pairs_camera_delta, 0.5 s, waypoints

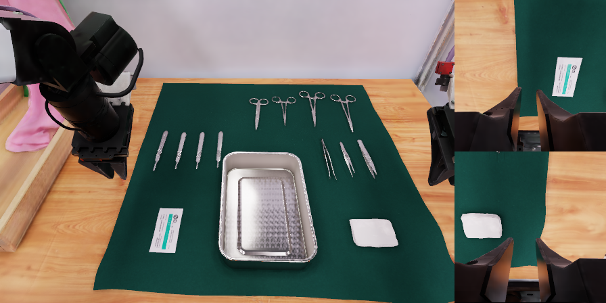R 351 40 485, 1 41 91, 100 0 -1, 28. L -186 31 506, 1 41 91, 100 1 -2, 20. Camera 494, -1 -71 -70

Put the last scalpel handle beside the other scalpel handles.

R: position x=+0 y=+0 z=+0 grip=+1 | L: position x=-1 y=-2 z=-1 rotation rx=+0.6 ry=-0.4 rz=-0.2 grip=+1
